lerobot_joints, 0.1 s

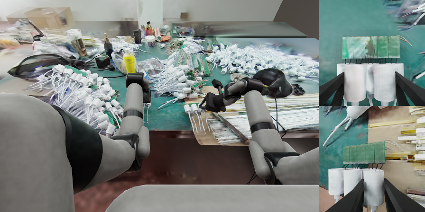R joints -12 7 6 -91 27 78 -14, 597 -150 77, 40 48 -78, 10 -87 -49, 26. L joints -16 -14 7 -79 -16 65 -8, 661 155 67, 53 -2 -85, -1 -100 2, 62. Torso joints 669. Base. Camera 64 60 623, 70 0 -71, 0 -100 0
{"right_j1.pos": -12.2, "right_j2.pos": 7.4, "right_j3.pos": 5.5, "right_j4.pos": -91.2, "right_j5.pos": 26.5, "right_j6.pos": 77.5, "right_j7.pos": -14.2, "right_grip.pos": 29, "left_j1.pos": -15.8, "left_j2.pos": -14.1, "left_j3.pos": 7.4, "left_j4.pos": -78.9, "left_j5.pos": -16.3, "left_j6.pos": 64.8, "left_j7.pos": -8.1, "left_grip.pos": 69, "t1.pos": 669.2, "forward.pos": 0.0, "left.pos": 0.0, "turn_left.pos": 0.0}

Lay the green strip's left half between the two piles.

{"right_j1.pos": -13.0, "right_j2.pos": 8.6, "right_j3.pos": 5.0, "right_j4.pos": -89.3, "right_j5.pos": 26.3, "right_j6.pos": 76.2, "right_j7.pos": -15.6, "right_grip.pos": 0, "left_j1.pos": -17.3, "left_j2.pos": -14.5, "left_j3.pos": 8.4, "left_j4.pos": -75.6, "left_j5.pos": -16.5, "left_j6.pos": 62.2, "left_j7.pos": -7.8, "left_grip.pos": 24, "t1.pos": 669.2, "forward.pos": 0.1, "left.pos": 0.0, "turn_left.pos": 0.0}
